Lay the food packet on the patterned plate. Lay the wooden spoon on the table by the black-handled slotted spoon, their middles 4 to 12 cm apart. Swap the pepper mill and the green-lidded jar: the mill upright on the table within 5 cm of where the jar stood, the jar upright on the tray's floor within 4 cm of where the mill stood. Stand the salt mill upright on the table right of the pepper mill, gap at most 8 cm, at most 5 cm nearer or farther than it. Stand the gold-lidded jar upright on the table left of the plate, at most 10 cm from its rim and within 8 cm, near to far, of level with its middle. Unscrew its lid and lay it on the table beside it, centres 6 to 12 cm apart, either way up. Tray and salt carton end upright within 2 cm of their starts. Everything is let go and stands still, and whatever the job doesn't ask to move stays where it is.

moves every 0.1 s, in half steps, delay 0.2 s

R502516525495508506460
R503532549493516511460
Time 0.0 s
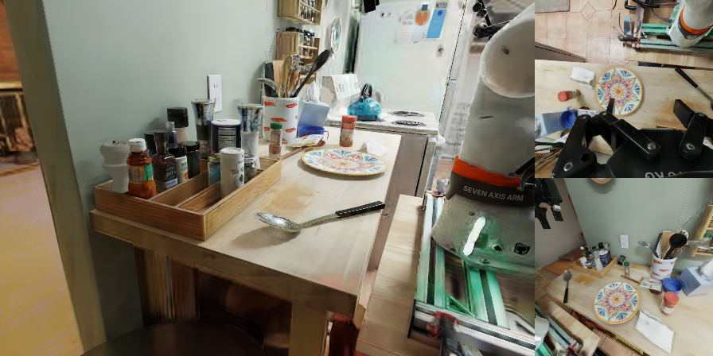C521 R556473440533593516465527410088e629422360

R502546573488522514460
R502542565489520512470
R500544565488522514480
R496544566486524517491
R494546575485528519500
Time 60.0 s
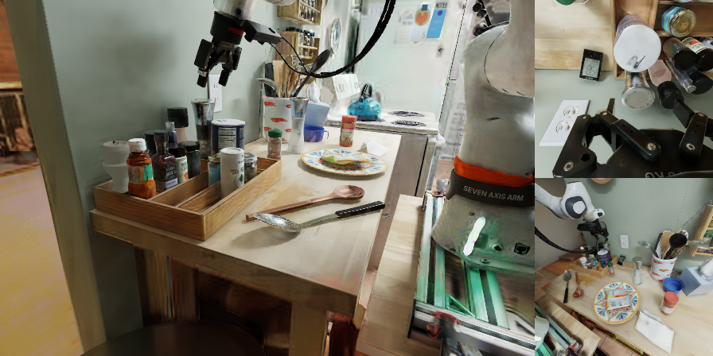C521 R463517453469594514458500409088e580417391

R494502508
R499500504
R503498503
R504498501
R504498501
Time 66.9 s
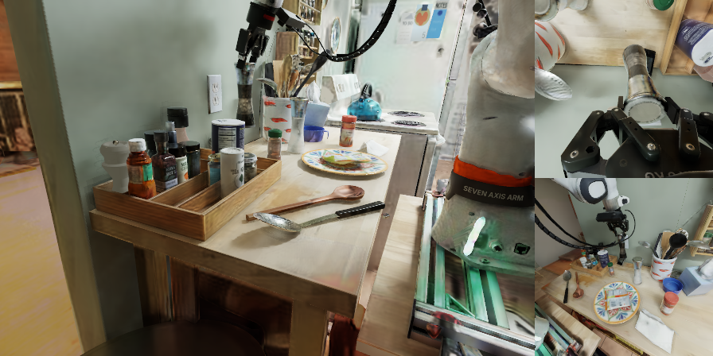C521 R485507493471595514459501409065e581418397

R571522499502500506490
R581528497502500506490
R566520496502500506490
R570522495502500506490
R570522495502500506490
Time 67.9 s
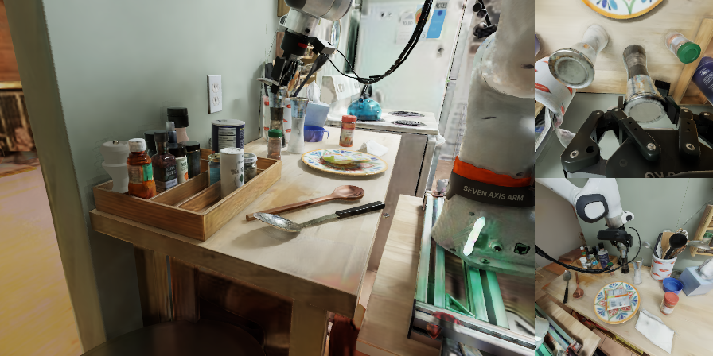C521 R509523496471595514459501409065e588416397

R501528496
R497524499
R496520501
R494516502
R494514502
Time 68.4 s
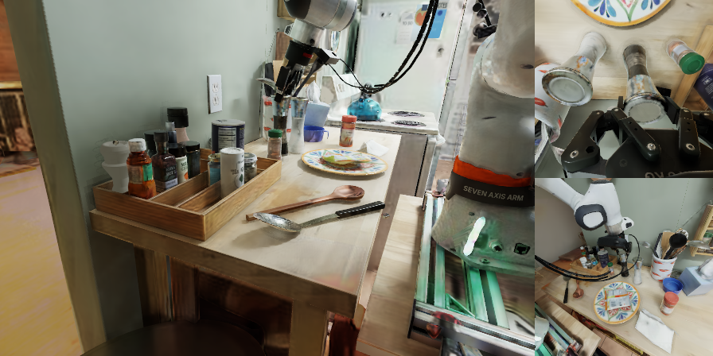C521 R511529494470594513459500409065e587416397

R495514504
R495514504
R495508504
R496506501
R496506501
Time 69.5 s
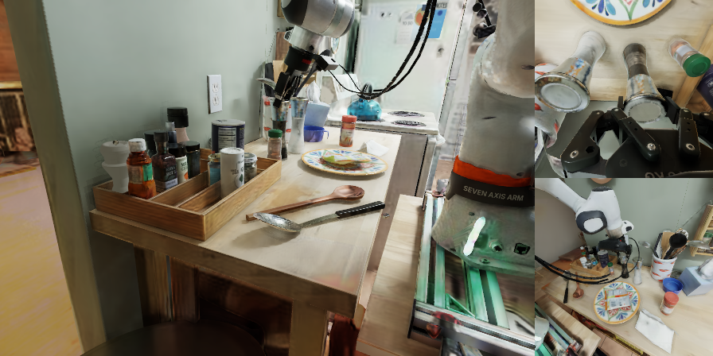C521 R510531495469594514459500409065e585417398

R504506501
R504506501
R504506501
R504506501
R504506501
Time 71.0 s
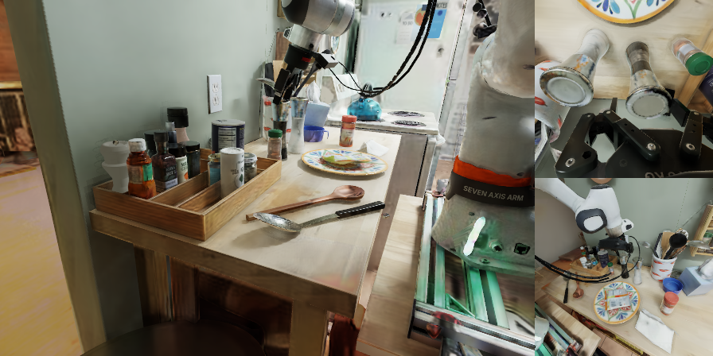C521 R509527496469594516459502409081e588416397

R508468412496518499500
R506490393496520499500
R506498393498524501500
R509498403501524502500
R511512408501526502500
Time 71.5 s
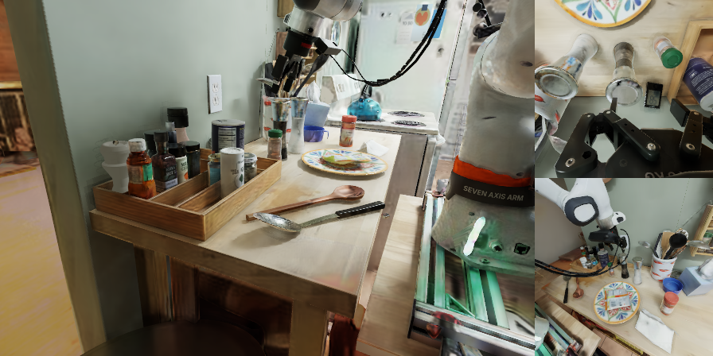C521 R508522483471594517451501413081e596415392

R513522420503528503500
R514528431503528501500
R514518452503522501500
R513518469503518501500
R512516486503516501500
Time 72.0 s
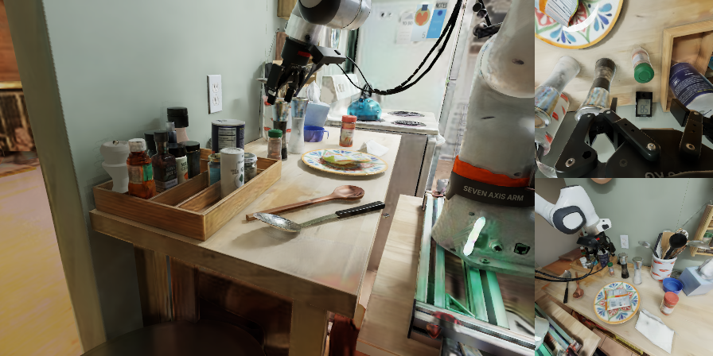C521 R508529469474594520440500420081e600414387

R512518492504516501500
R511518494504514501500
R508518498504512499500
R506516498502510499500
R504514501502510499500
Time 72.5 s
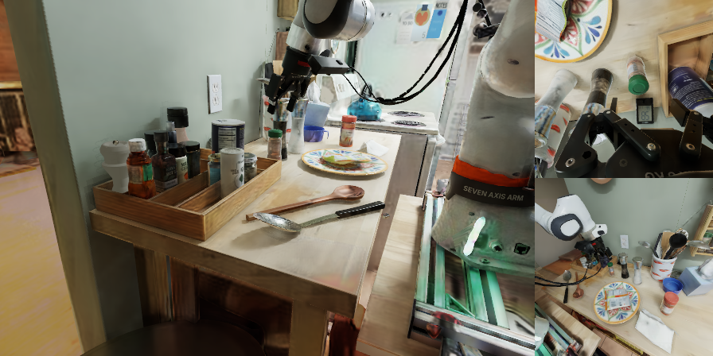C521 R509534466474594522434500425081e599414387

R503512501502508499500
R503512501504508499500
R503508501504508499500
R503502503504506499500
R503496503
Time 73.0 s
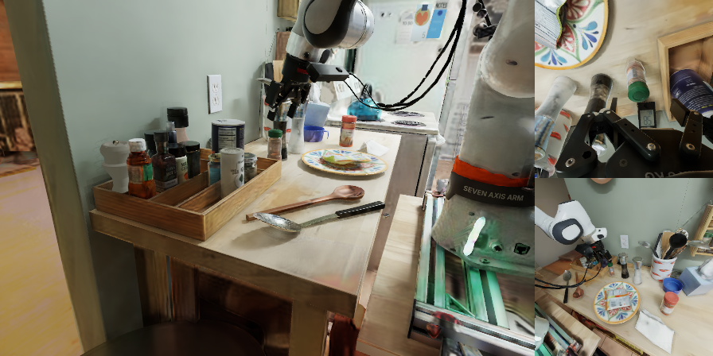C521 R509538465475594523432500427081e596414388

R503492503
R503490503
R503490503
R503490503
R501492502
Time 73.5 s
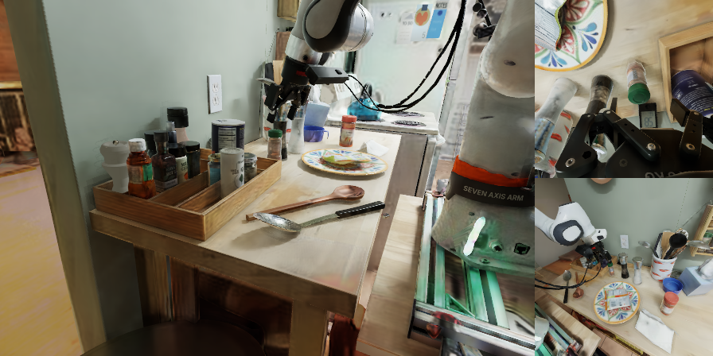C521 R509539465476594524431501428081e595414388

R500492500
R500492500
R500492500
R502494499
hold
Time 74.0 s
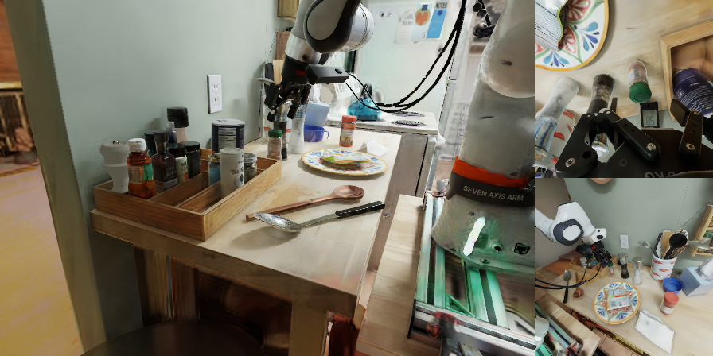C521 R509538466476594525430501429081e596414388

hold
R503502497
R503504497
R503504497
R503504497
R503502497
hold
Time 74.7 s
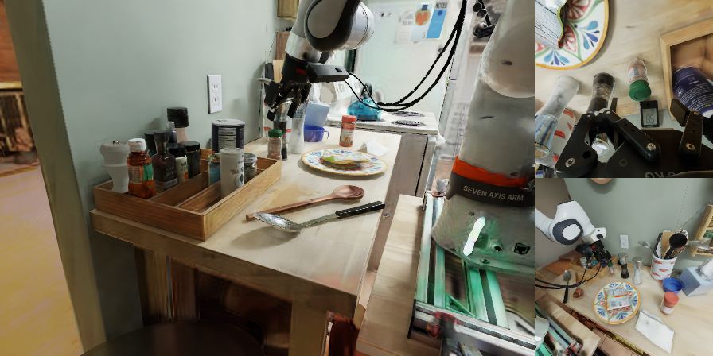C521 R509538466476594525430501429081e596414387

hold
hold
hold
R495516504500500500485
R492530507500500500485
R488542510500500500488
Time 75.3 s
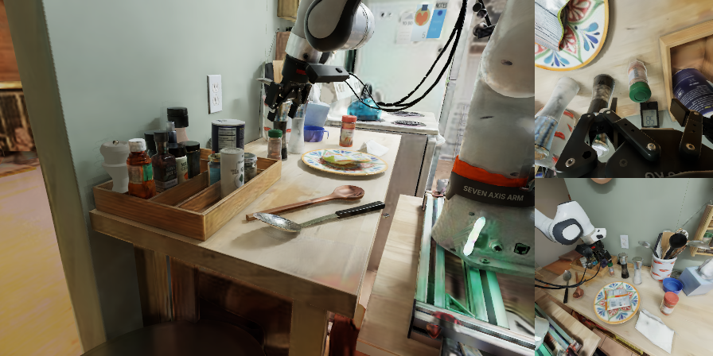C521 R509538466476594525430501429078e595414388

R484546516
R480546517
R478540517
R478536517
R477530520
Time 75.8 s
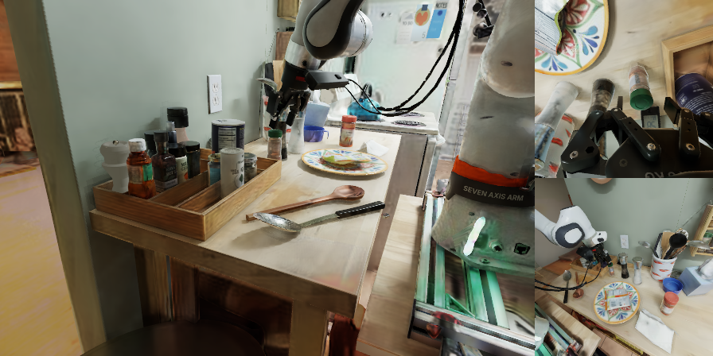C521 R510543466477594524430502428066e592415390

R477528520
R475528520
R477522520
R477518520
R479512519
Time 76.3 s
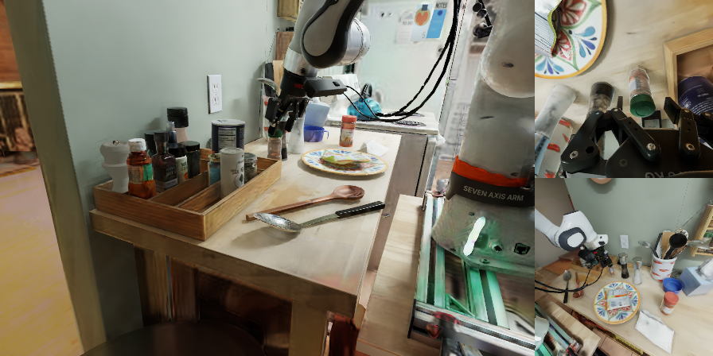C521 R509547466477594524430501429066e589415392

R481510519
R481508519
R482508516
R484510516
R488508510
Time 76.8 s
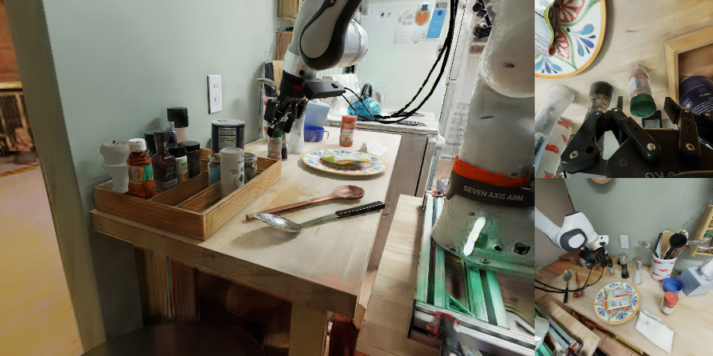C521 R508548467477594524430501429066e587416393

R494506506
hold
hold
R503496497
R503496497
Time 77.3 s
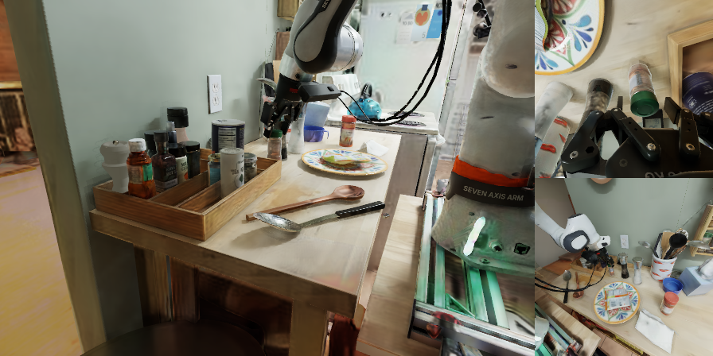C521 R506549469476594525430501429066e584416394

R503496497
R503496497
R503496497
R503496497
R503496497
R503496497
R503498497500500500460
R503500497500500500460
R503500497500500500460
R505502496500500500460
R503502497500500500460
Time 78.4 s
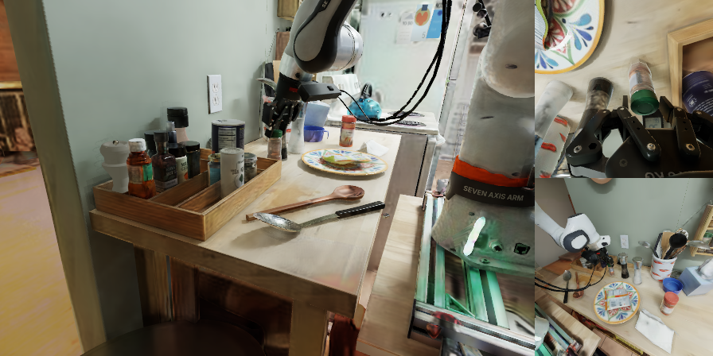C521 R506549469476594525430501429042e584416394

R503502497500500500461
R503452497500500500461
R502404499500500500461
R477390507500496500490
R452392519500494500490
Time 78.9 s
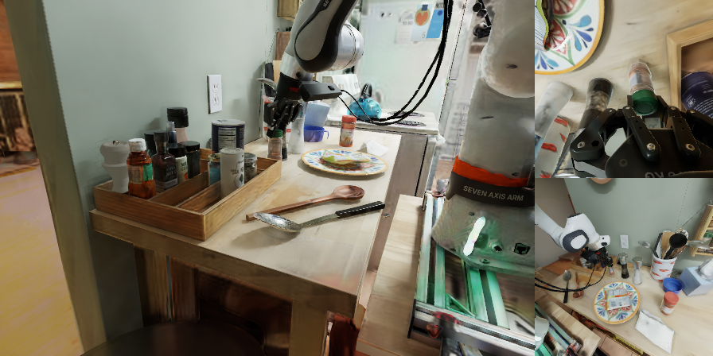C521 R506546468476594524430501428040e586416393

R431412528500490500490
R441448525501492497490
R431462526499490496490
R424466530499490496490
R409462537499488496490
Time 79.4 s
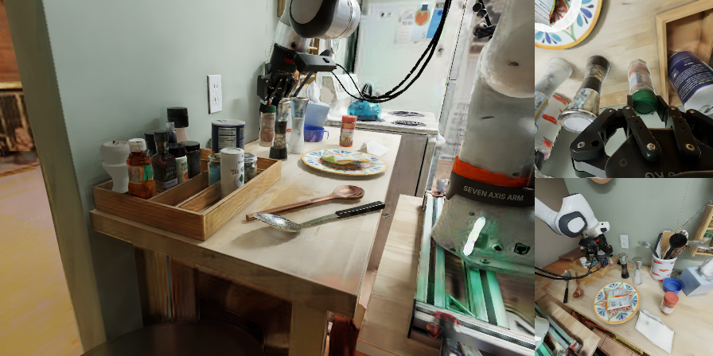C521 R499530470473593524434500425040e592415389

R422472533499490496490
R419472534499490496490
R415470535499490496490
R403462539499488496490
R420472532497490497490
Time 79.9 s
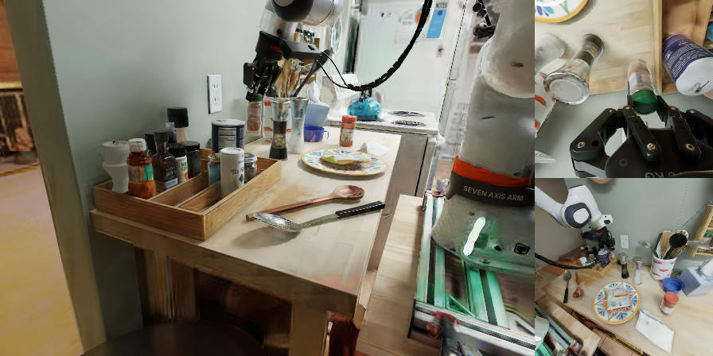C521 R488523474472593523439501421040e588415391

R412474526497490497490
R404478522499488496490
R393474519499486496490
R393492494499482496490
R397512474497482497490
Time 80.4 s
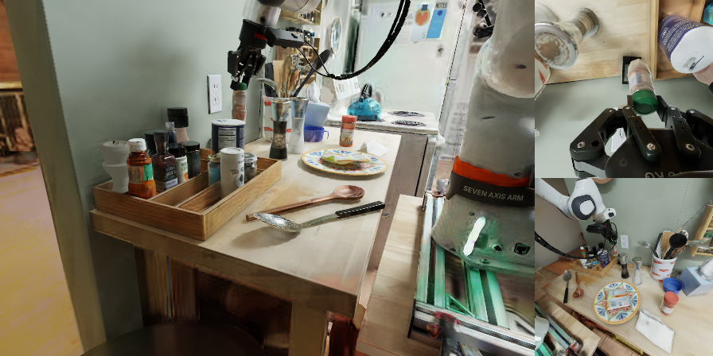C521 R476516476470593521444501417040e581417394

R406530456497482497490
R422546445497484497490
R433554439499484498490
R438558438500486500490
R450572453500490500490
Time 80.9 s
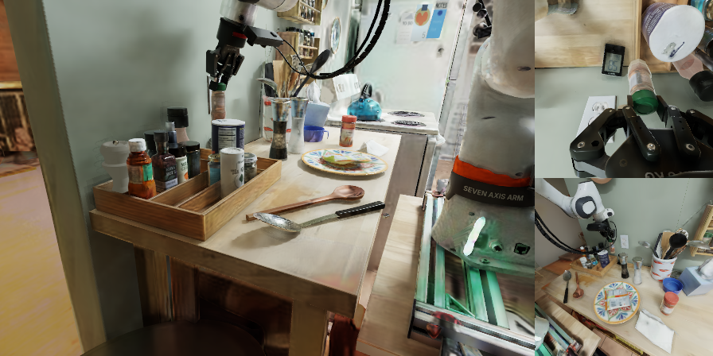C521 R463520467470594516454501411040e574419395

R463588468500494500490
R471594482
R477576493
R479568498
R479558500
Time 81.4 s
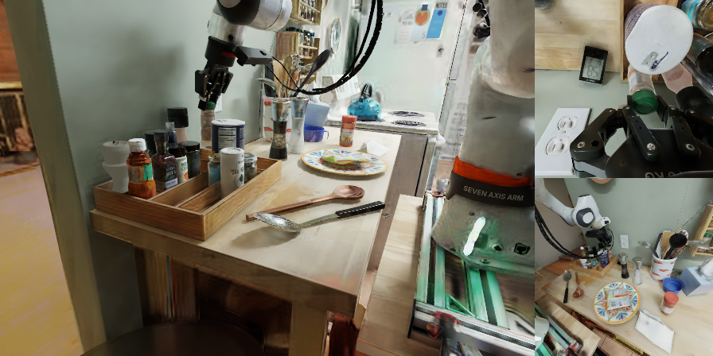C521 R459533460470594515458501409040e568421396

R482552502
R482548502
R482542502
R482536502
R482532502
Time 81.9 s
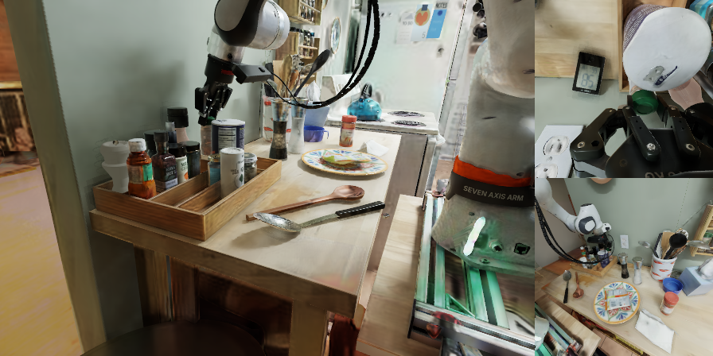C521 R459541460470594515458501409040e564424397

R484532503
R484532503
R484532503
R484526503
R484518503
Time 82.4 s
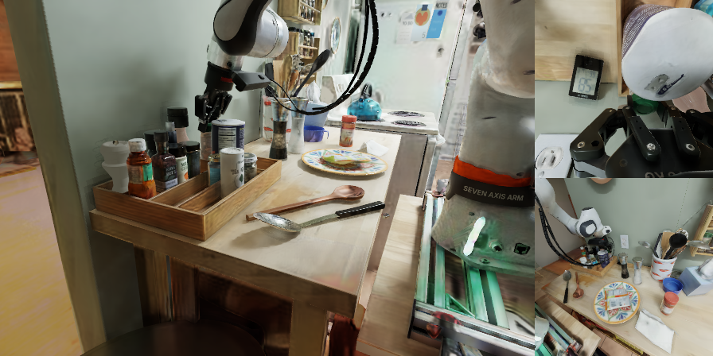C521 R459545459470594515458501409040e562425398

R484514503
R484510503
R484510503
R484510503
R487510504
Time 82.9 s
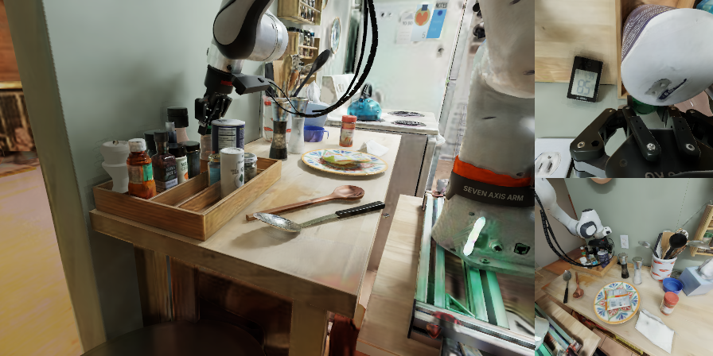C521 R458546459470594515458501409040e561425399

R489508506
R491508505
R493508504
R494508502
R498508501
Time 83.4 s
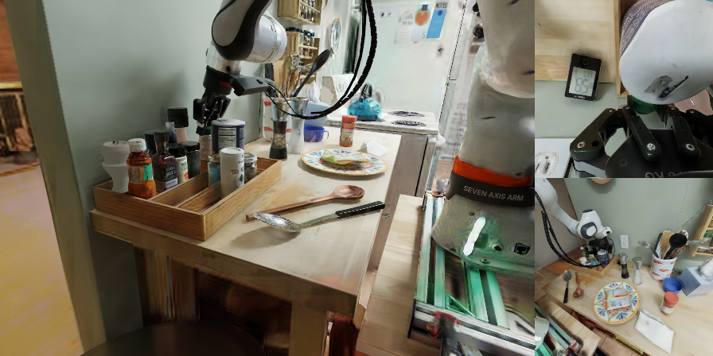C521 R457546460469594515458501409040e561426399

R502508499
R504508499
R504508499
R504508499
R504506499
R504506499
R506506498
R506506498
R506506498499498498524
R506504498499498498524
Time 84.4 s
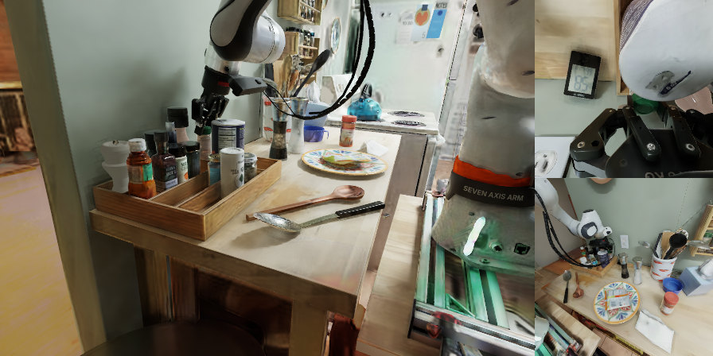C521 R456546460469594515458501409040e560427400

R506504498499498498524
R504498499498500501516
R501442497499500503506
R501390497
R506348494
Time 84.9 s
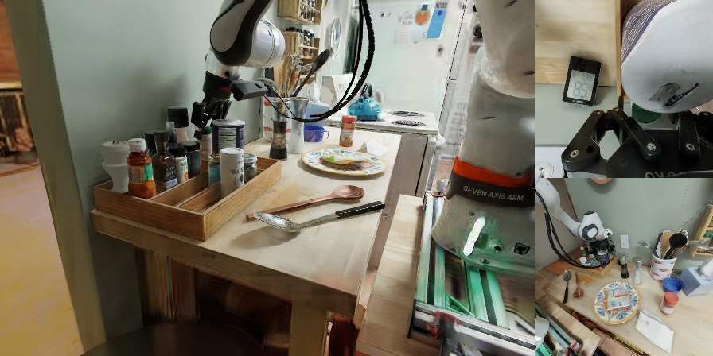C521 R457549460470594515458501409064e560426399

R516322491
R522360491
R537412465499508492500
R548464441495518483500
R550494427493522479500
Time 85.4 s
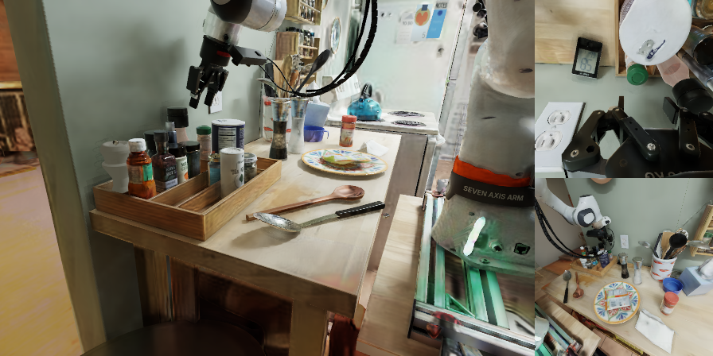C521 R456526459468594513460498409063e568421396

R553504414491524480500
R555504409491526478500
R556502417491526480500
R558504419493526479500
R559506422493526479500
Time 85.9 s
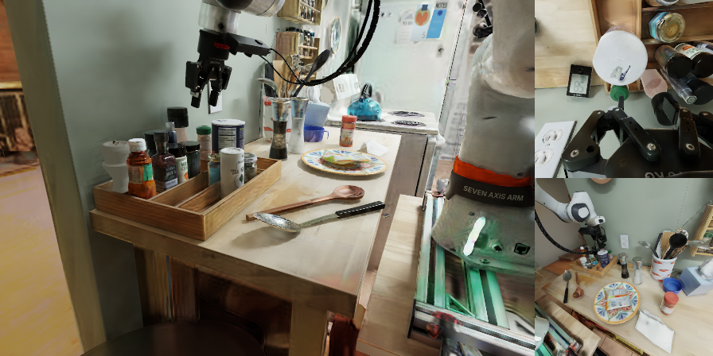C521 R461528444481598508449497414063e572419393

R557508428494526481500
R547502450498520486500
R544502459500518487500
R542502466501516489500
R540502468501516489500
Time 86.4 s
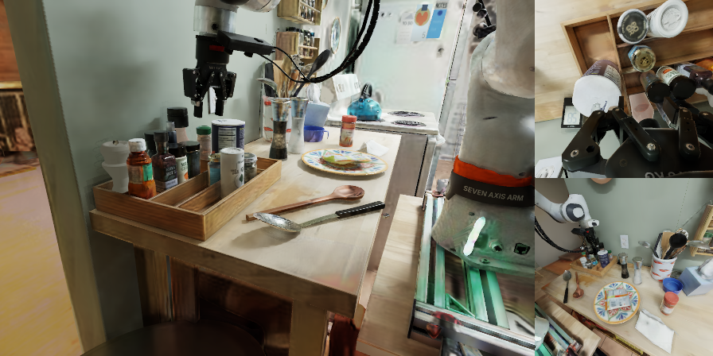C521 R466532432492600502439497421063e573419390

R539500471501514489500
R536496474501512491500
R533494477502510493500
R529494480502510493500
R529494480502510493500
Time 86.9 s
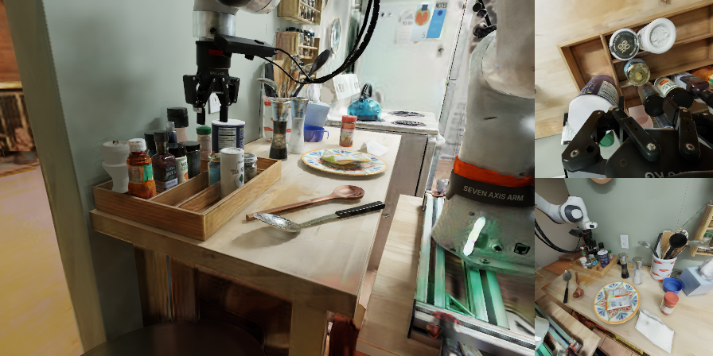C521 R469535427497600500435498424063e573419390

R529494480502510493500
R526494483503510495500
R523492486503508497500
R522490491503508497500
R521488493503506497500
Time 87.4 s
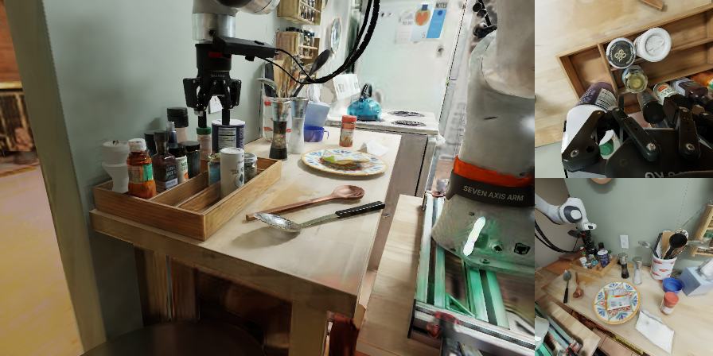C521 R470536424499600499433499426063e572419390

R520486496503506497500
R520486496506506498500
R520486496506506498500
R518486496506504498500
R517490501
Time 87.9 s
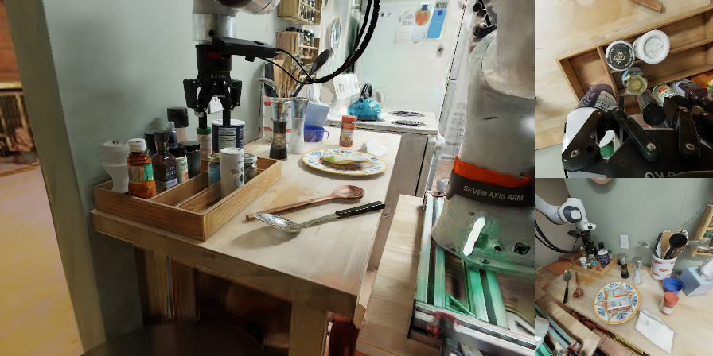C521 R471536423500600499431499427063e573419389

R511494503
R508498506
R504502505
R499502503
R496502501
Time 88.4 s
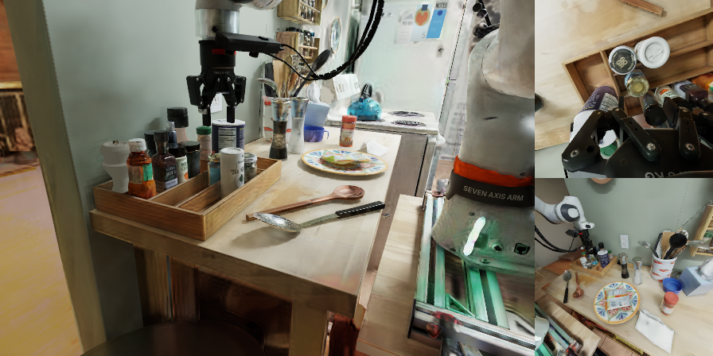C521 R473534423500600501430501428063e575418388

R494502500
R494502502
R494502502
R494502502
R494502502
R494502502
R494502502
R494532502
R494554502
R492572502
R494562500
R496556499
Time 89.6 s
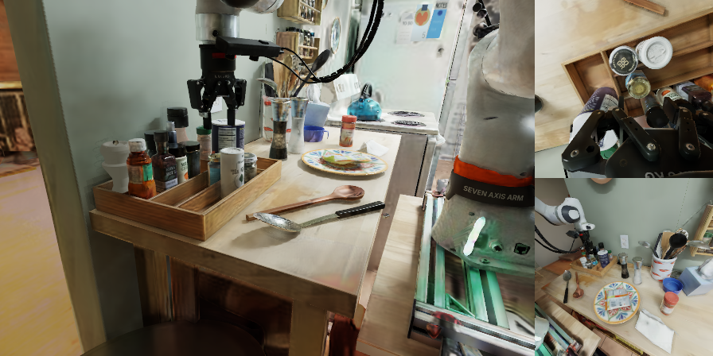C521 R473538423501600501431502428063e573418389

R496544499
R496538499
R497536499
R497532499
R497528499
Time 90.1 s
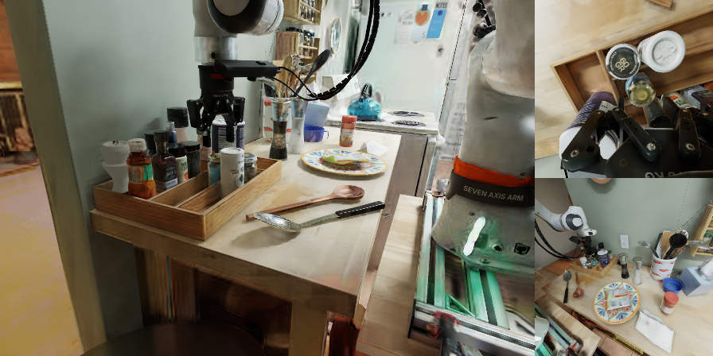C521 R473547424502600501431502428063e568421390

R497526499
R497526497
R499526496
R499520496
R499514496
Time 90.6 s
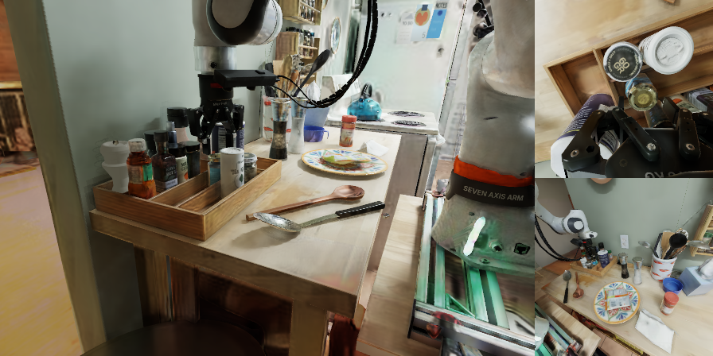C521 R472551424502600501431502428063e566422391

R499508498
R499506498
R499504498
R501504497
R501504497
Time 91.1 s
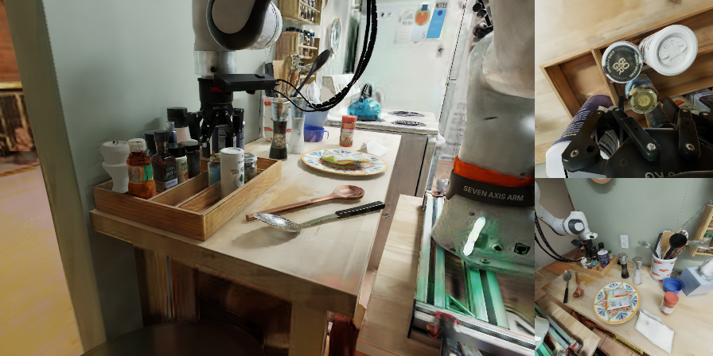C521 R472552424501600502431502428063e565422391

hold
hold
hold
hold
hold
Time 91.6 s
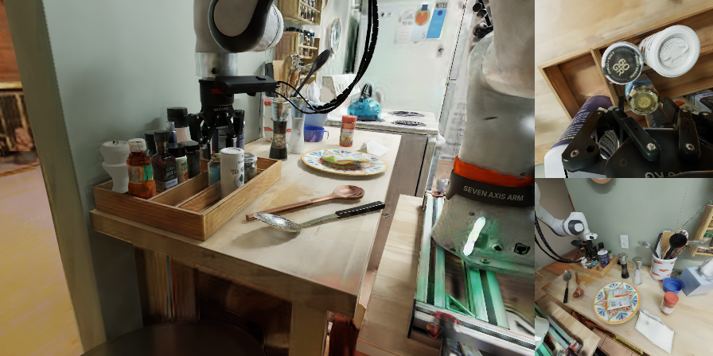C521 R472553423501600502431502428063e565422391

hold
R500500500498502501460
R500500500498502501460
R499500498498502501460
R499500498498500501460
R499502498498500501460
R499502498498500501460
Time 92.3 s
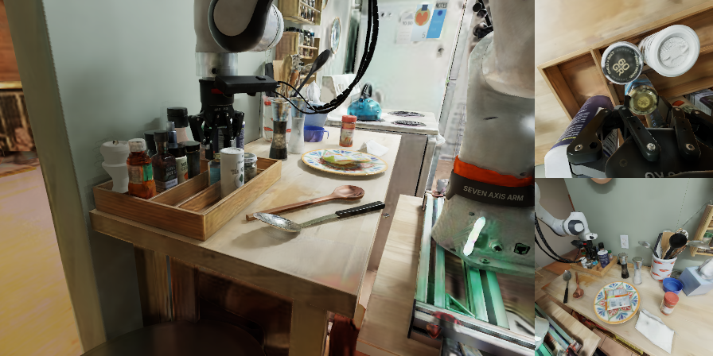C521 R472553424500600501430501428049e565422391

R499454498
R499408498
R501364497
R502332499
R504320501
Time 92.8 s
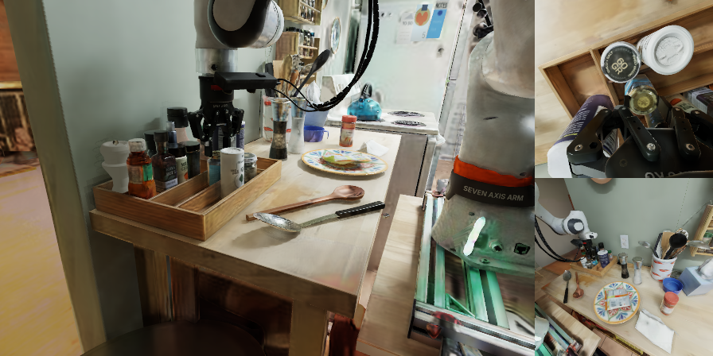C521 R472547423500600501430500429049e569421390

R507320502
R537374511501512497490
R565426521501526496490
R572470523501530496490
R587496529501536496490
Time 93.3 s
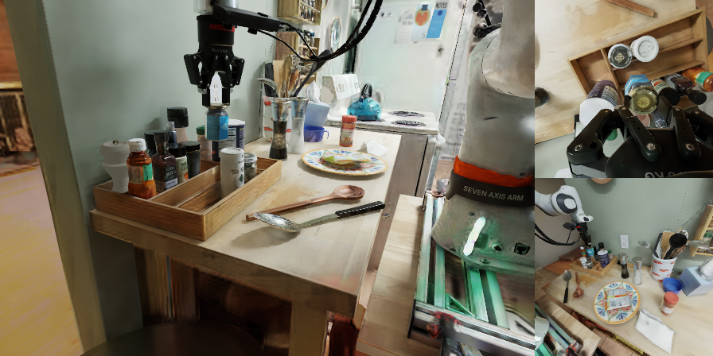C521 R473520424499600500427499431049e581416387

R595506529501540496490
R586502525501536497490
R588502527502538499490
R591504528504542501490
R579504525505536503490
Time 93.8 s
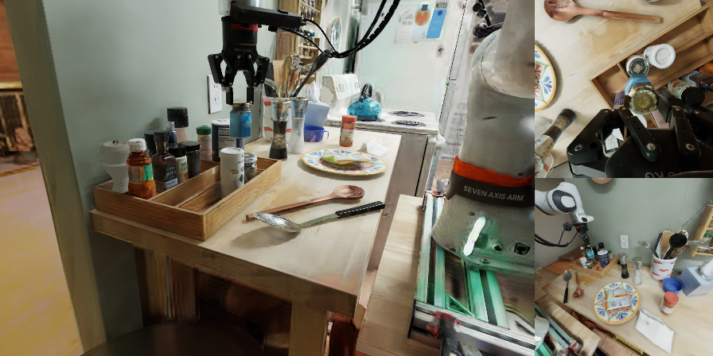C521 R487523428502600499414501449049e589415385

R584512526505538503490
R587516529505540503490
R578514528506536500490
R582516528506538500490
R586518532506540500490
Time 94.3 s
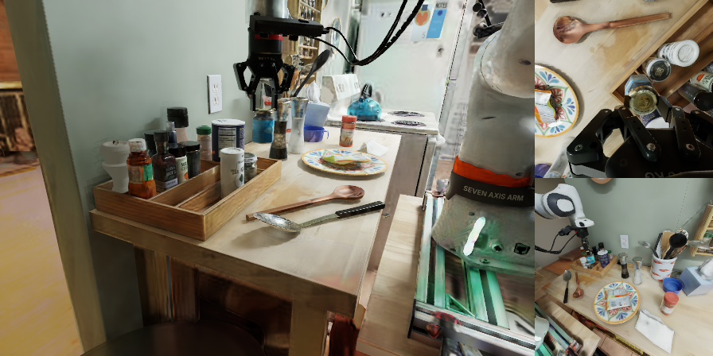C521 R501527432501600498404501471049e597414383

R577514530506536500490
R582518533508538499490
R586518534508540499490
R576516528508534499490
R581518531506536500490
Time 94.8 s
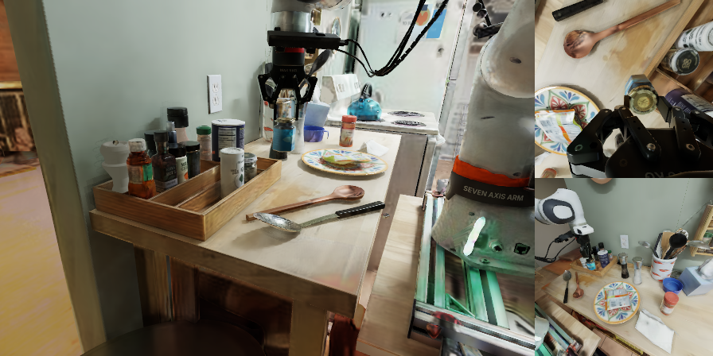C521 R513533437501600497400501495049e602414381

R584518532506540500490
R574514529506534500490
R569532526508530499490
R557544522508526499490
R550548518506522500490
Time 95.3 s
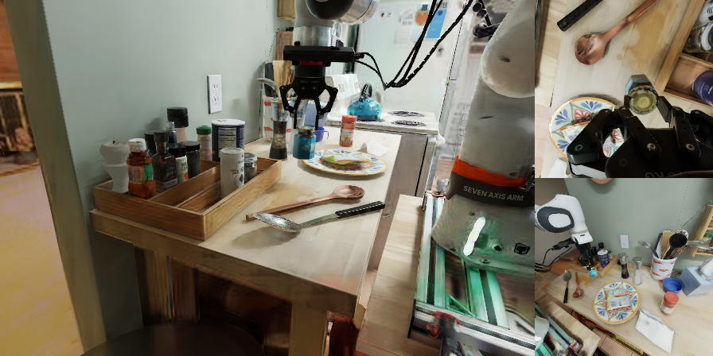C521 R527540441501600497402501518049e606414379

R534552514506514498490
R521550514506508498490
R509546514505502496490
R504542513
R502534514
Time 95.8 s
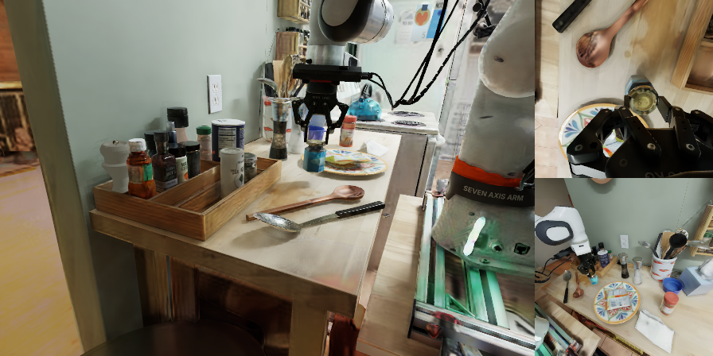C521 R532548441499600499403500526049e604414379

R502528514
R502524514
R502520512
R502520512
R502518512
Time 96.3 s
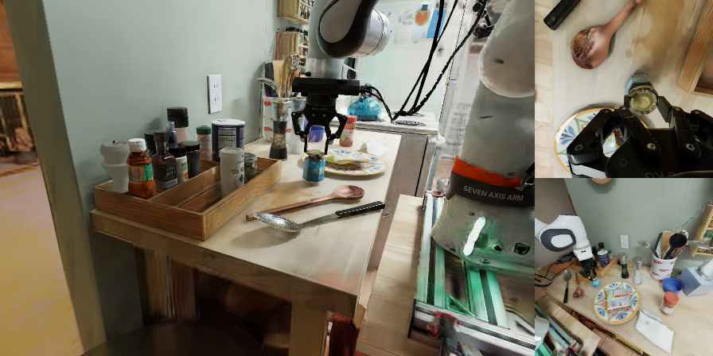C521 R532554442500600499403501526049e600414383

R501514510
R505512509
R504512507
R504512507
R504512507
